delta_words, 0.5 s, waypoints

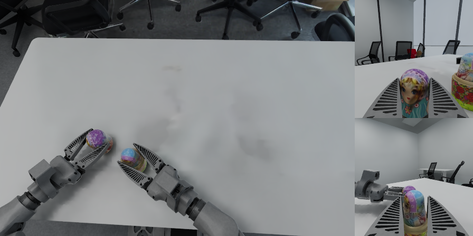R -170 638 183, -79 11 61, 61 0 79, 61. L -298 682 255, 62 11 78, 79 -1 -62, 73. Camera 745, -3 90 44, 100 3 0

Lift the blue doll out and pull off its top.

R near 1 tipaway 0 close 24 L right 2 down 14 tipaway 0 close 6
